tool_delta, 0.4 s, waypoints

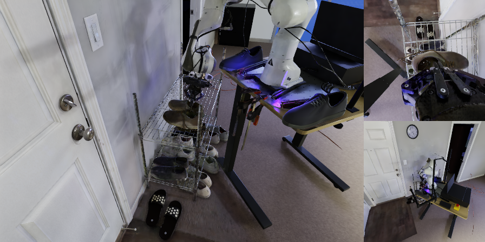R 60 729 1087, -18 96 -20, -92 -10 37, 5. Camera 570, 0 62 78, 100 0 0

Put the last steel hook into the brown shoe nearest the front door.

R496500522499500502495
